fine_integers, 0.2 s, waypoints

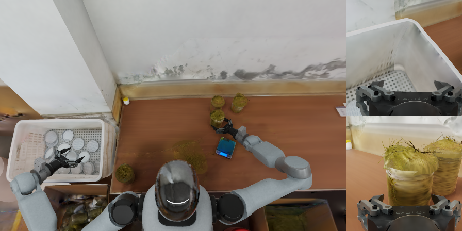R 599 -267 41, 71 61 -35, 65 -76 -1, 96. L 305 569 197, 73 -38 -58, -49 -87 -4, 101. Camera -104 -5 1273, 52 3 -85, 2 -100 -2
59879,-26686,4148,-21546,-7876,-14987,9601,30476,56944,19714,25369,-6922,13326,10100

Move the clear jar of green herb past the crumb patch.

59991,-26770,4111,-21495,-7864,-15110,10100,30476,56945,19715,25369,-6922,13326,10100
